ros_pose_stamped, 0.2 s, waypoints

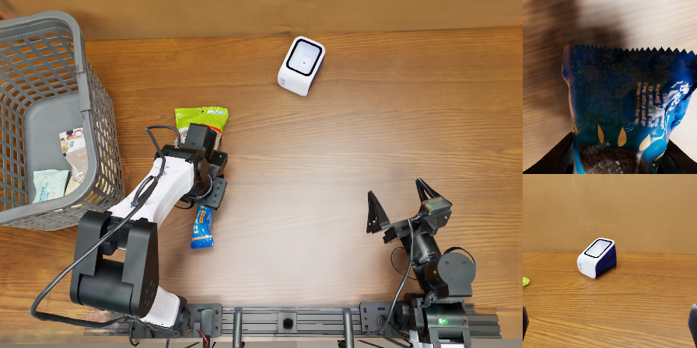R 240 -208 186, 96 27 -3, 26 -96 -10, 102. L 274 188 32, 1 -3 -100, -29 -96 2, 45. Camera 33 34 904, 33 3 -95, -1 -100 -3
right_pose: {position: {x: 0.2401, y: -0.2079, z: 0.1856}, orientation: {x: -0.714, y: -0.061, z: -0.686, w: 0.127}}
right_gripper: {position: 0.1017}
left_pose: {position: {x: 0.2744, y: 0.1877, z: 0.0318}, orientation: {x: 0.989, y: -0.145, z: 0.007, w: 0.012}}
left_gripper: {position: 0.0453}

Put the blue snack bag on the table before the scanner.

right_pose: {position: {x: 0.2401, y: -0.2079, z: 0.1858}, orientation: {x: -0.714, y: -0.061, z: -0.686, w: 0.127}}
left_pose: {position: {x: 0.2617, y: 0.1919, z: 0.0206}, orientation: {x: 0.989, y: -0.146, z: -0.007, w: 0.008}}
left_gripper: {position: 0.0417}
